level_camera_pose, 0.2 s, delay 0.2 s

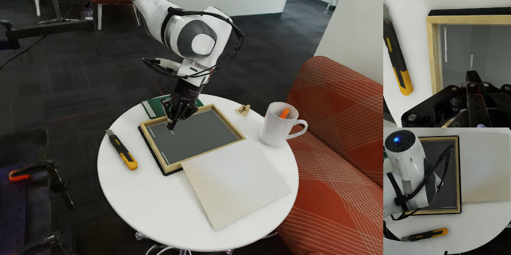R -20 502 556, -33 92 -23, 82 40 42, 1. Camera 551, 6 67 74, 100 -9 0
R495626389467592477582540542001

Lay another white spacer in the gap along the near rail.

R491623380459588478578547542000
